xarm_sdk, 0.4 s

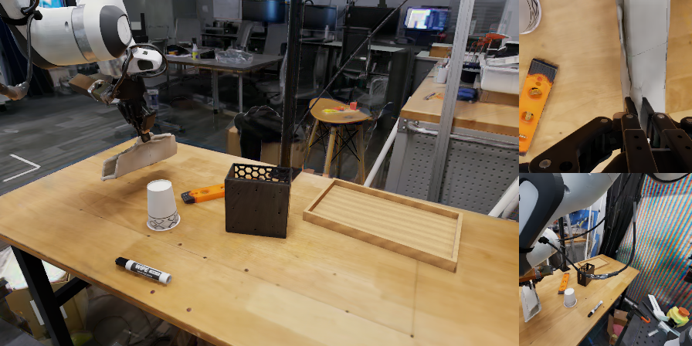R 640 257 150, 20 -1 -98, 19 98 3, 9. Camera 64 -370 466, 79 41 -46, 47 -88 2
arm.set_servo_cartesian([639.8, 256.7, 149.7, 178.4, 11.2, 168.7])
arm.set_gripper_position(88)

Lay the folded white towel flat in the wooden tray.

arm.set_servo_cartesian([634.9, 190.8, 251.9, 178.2, 11.1, 158.5])
arm.set_gripper_position(3)
